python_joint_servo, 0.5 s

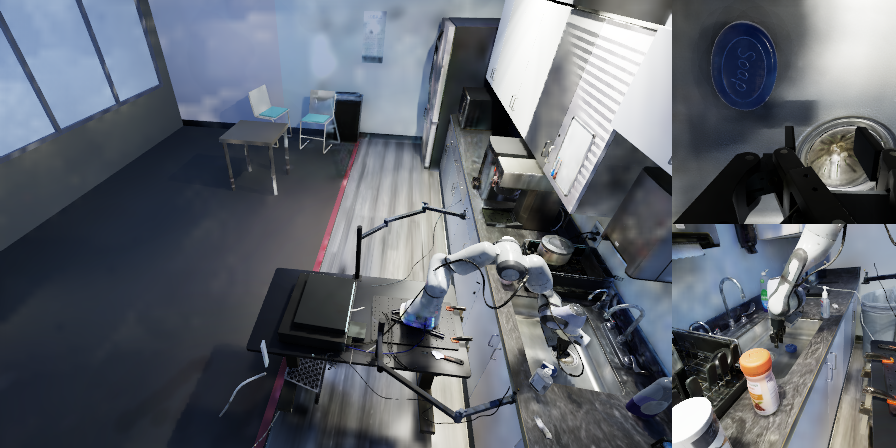R joints -12 40 0 -109 3 156 -12, 641 -132 -69, 12 0 -99, 6 100 1, 48. Camera -367 -1227 1500, -9 79 -61, 99 12 0
arm.servo_j([-0.205, 0.696, -0.006, -1.902, 0.050, 2.725, -0.201])
arm.gripper.move(0.048)

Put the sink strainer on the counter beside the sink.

arm.servo_j([-0.149, 0.810, -0.009, -1.773, 0.047, 2.775, -0.164])
arm.gripper.move(0.039)
